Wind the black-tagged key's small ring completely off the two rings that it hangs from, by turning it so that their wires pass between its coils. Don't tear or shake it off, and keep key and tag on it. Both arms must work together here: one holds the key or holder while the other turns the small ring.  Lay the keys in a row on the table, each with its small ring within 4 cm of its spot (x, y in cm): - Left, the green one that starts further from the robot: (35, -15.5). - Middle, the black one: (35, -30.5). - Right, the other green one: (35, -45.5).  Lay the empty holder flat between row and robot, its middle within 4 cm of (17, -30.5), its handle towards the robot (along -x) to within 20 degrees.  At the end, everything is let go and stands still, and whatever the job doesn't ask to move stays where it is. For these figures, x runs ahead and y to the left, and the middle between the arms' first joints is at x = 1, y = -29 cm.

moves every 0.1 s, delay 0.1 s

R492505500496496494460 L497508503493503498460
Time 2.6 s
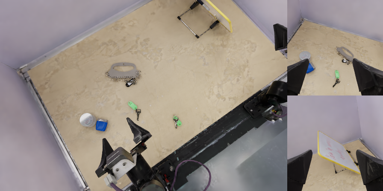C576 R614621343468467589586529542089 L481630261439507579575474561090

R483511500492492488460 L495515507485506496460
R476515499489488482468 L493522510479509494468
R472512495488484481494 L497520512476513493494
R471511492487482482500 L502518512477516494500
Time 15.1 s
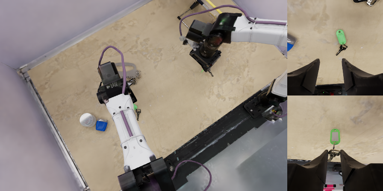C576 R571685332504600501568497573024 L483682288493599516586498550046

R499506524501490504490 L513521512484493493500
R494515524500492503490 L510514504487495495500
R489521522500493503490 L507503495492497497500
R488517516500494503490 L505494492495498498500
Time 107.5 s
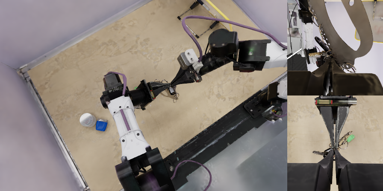C576 R526651301414539466463500593003 L525655300585540533463502593002

R501498499 L499502500
L499502500
L499503500
L499503500
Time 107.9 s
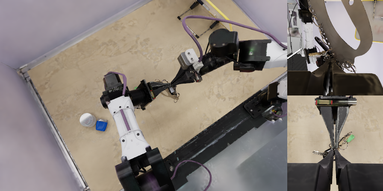C576 R526651301414539466463500593003 L525655300585540534463502593002

L499503499
L499503499
L500503499
L500503499
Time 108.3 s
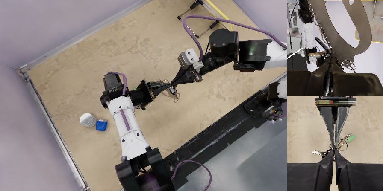C576 R526651301414539466463500593003 L525655300585540533463502593002

L500502499
hold
hold
hold
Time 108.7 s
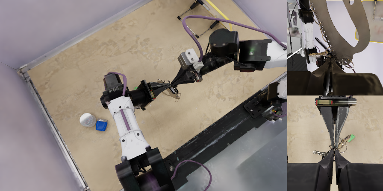C576 R527651301414539466463501593003 L525655300585540533463503593002

hold
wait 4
R500500500500500500496
hold
hold
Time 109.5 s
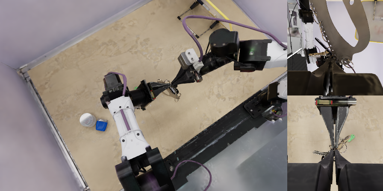C576 R527651301414539466463501593002 L525655300585540533463503593002

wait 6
L500500500500500501514
L500500501500500501508
L500499501500500501507
R498498501 L501496501
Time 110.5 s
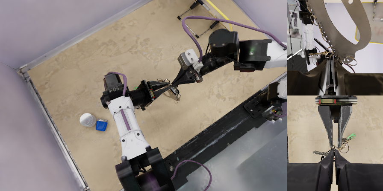C576 R527651300415540466463502593002 L525656300585541533463502593011

R497497502 L501494501
R497497502 L502493501
R497497501 L502492502
R497497501 L502492502
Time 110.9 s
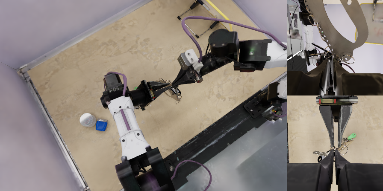C576 R527651300415540465463502593002 L525656300585542533463502593010

R497497501 L502492502
R498497502 L502492501
R498497502 L502492501
R498497502 L502492501
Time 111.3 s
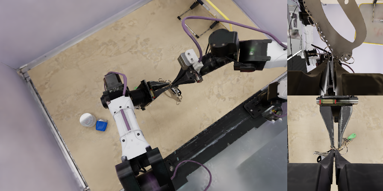C576 R527651300415540465463502593002 L525656300584542533462503593010

R498498501 L502493501
L501495501
L500496501
L500497501
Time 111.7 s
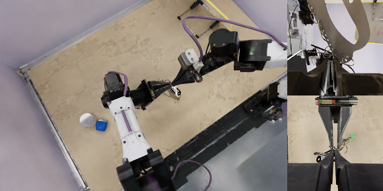C576 R527651300415539465463501593002 L525655300584542533462503593010

L500497501
hold
hold
hold
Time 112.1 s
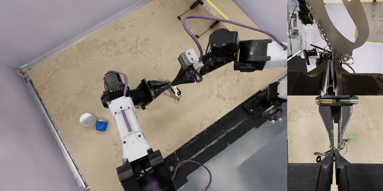C576 R527651300415539466463501593002 L525655300584542534462502593010

L502500499
L502501498
L502501498
L502501498
L502501497
L502501497
L502501497
L502501497
L501502498
L500503499
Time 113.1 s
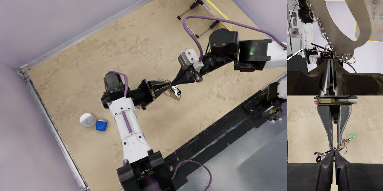C576 R527651300415539466463501593002 L526654300585541534462501593010

L500503499
L500503499
L500503499
L500503499
L500503499
L500502499499500500490
L500502499499500500490
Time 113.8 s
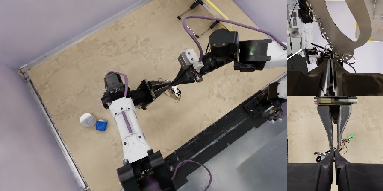C576 R527651300415539466463501593002 L526654300585540534462501593010

L500502499499500500495
L500502499499501501495
L500502499499501501495
L500502499
L500502499
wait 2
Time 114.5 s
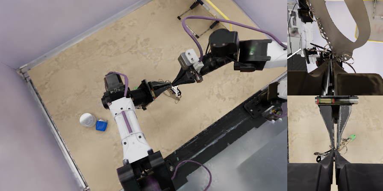C576 R527651300415539465462502593002 L526654300585540534462502592006

hold
hold
R499498501
hold
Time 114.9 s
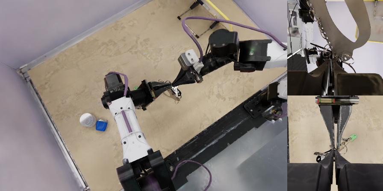C576 R527651300415539464462502593002 L526654299585540533462503593006

R499498501
R499499501
R499498501
hold
R499499501
L499501500501500500514
L497501500501500500505
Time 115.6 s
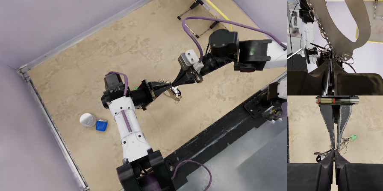C576 R527651300415539464462502593002 L526654299585541533463503593006

R499499501 L497502499
L497502499499499499495
L498502499
L500502499498498499500
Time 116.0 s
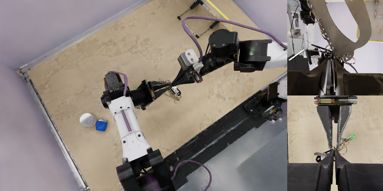C576 R527651300415540466463501593002 L526655299585541533464500593011

L500501500498498498500
L500501500498498498500
L499501500498498498500
L499501500498498498500
L499503499498498498500
L499504499498498498500
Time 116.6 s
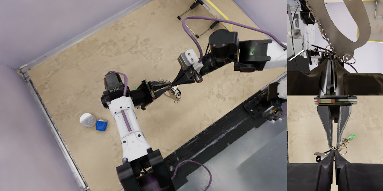C576 R527651300415540466463501593002 L526655299585541533464500593011

L499503500
hold
L499498502
L499498501
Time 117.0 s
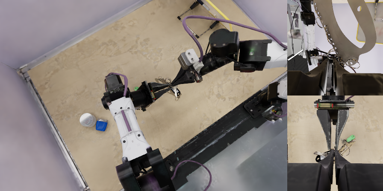C576 R527650300414539466463501593002 L526656299585541533464502593010

L499498501
L499498501
L499497501
L499497501
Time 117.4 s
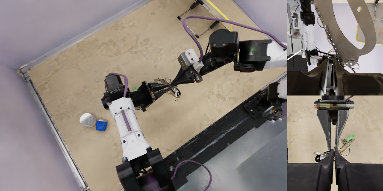C576 R526650300414539466463501593002 L526657299585541533463503593010

L499497501
L499497501
L500497501
L500497501
L500497500
L500497500
L500497500
L499496500
L497495501
L498494502
L499493502
L499493502
L499493502
L499493502
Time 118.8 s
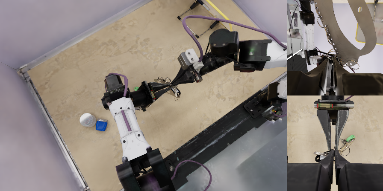C576 R526650300414539466463501593002 L526657299585541533463503593010

L499493502
L499494502
L499495501
R501501498 L500497501
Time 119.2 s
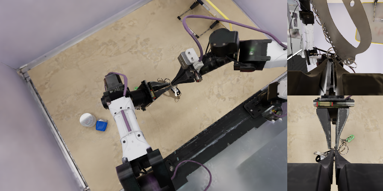C576 R526650301414539466464501593002 L525656299585541533463503593010

R501501498
R501501498
hold
hold
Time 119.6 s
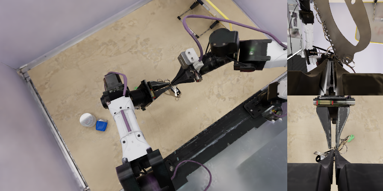C576 R526650301414539466464501593002 L525655299585541533462503593010

hold
hold
L499502500
L499503500
